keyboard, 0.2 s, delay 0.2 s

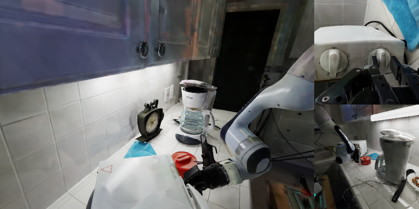R 82 457 408, -96 20 -20, 20 98 6, 22. Camera 523, 1 34 94, 100 -3 0

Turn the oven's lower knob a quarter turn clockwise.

> d20 r21 w4 z24
